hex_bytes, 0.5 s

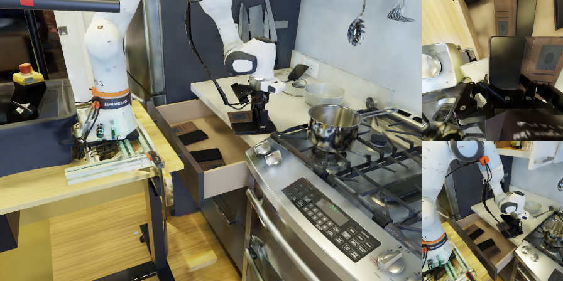R 185 629 1140, 1 100 -2, -14 2 99, 88. Camera 638, 0 52 86, 100 0 0

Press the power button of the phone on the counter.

7F18167F27F77FA80045E
